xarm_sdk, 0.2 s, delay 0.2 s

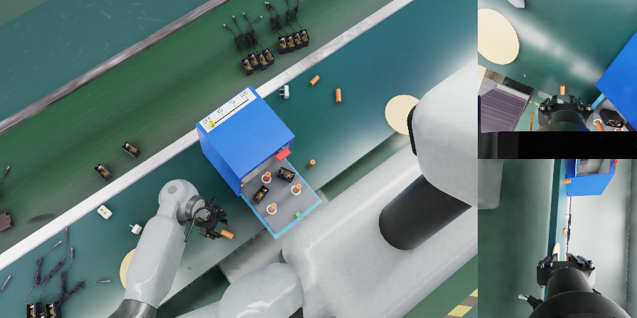R 85 -509 36, 98 11 -19, 18 9 98, 27. L 210 202 70, -30 -16 -94, 47 -88 0, 35. Camera 89 247 1242, 22 -18 -96, -58 -81 1
right.set_servo_cartesian([85.0, -509.1, 36.4, 100.9, 3.7, 97.3])
right.set_gripper_position(260)
left.set_servo_cartesian([209.6, 201.7, 69.6, -179.9, 20.0, 28.3])
left.set_gripper_position(335)

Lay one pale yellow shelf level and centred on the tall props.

right.set_servo_cartesian([77.3, -526.1, 15.8, 101.5, 1.3, 92.8])
right.set_gripper_position(248)
left.set_servo_cartesian([209.2, 200.5, 69.9, -180.0, 20.1, 28.3])
left.set_gripper_position(342)
